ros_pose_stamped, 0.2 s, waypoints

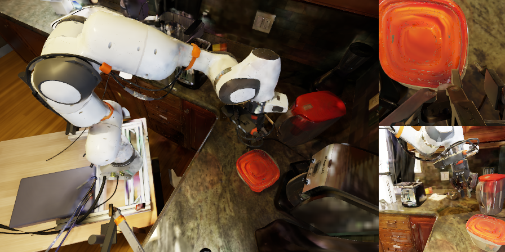R 534 -118 421, 8 -22 -97, -30 93 -23, 30. Camera 229 -403 1067, 11 51 -85, 98 -21 0
pose: {position: {x: 0.5341, y: -0.1180, z: 0.4209}, orientation: {x: -0.154, y: 0.981, z: -0.114, w: 0.023}}
gripper: {position: 0.0299}

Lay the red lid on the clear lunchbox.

pose: {position: {x: 0.5321, y: -0.1113, z: 0.4218}, orientation: {x: -0.159, y: 0.982, z: -0.101, w: 0.017}}
gripper: {position: 0.0300}
